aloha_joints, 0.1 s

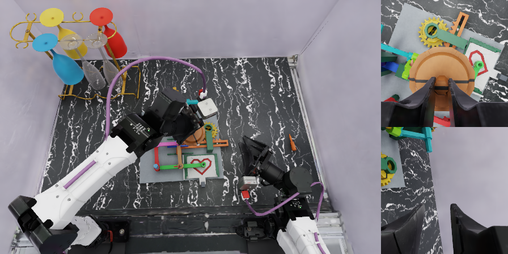R joints 2 41 7 30 -48 -74, 267 -190 193, 64 77 -6, 28 -16 95, 34. L joints -43 97 92 -40 15 16, 307 -23 230, 33 -64 -69, -90 -43 -2, 16. Camera 73 -3 839, 37 -2 -93, -2 -100 1
[-0.750, 1.702, 1.604, -0.700, 0.254, 0.283, 0.18, 0.034, 0.716, 0.130, 0.519, -0.836, -1.288, 0.37]

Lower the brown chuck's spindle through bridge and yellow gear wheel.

[-0.815, 1.784, 1.647, -0.598, -0.022, -0.004, 0.00, -0.155, 0.640, 0.106, 0.366, -0.919, -1.132, 0.38]
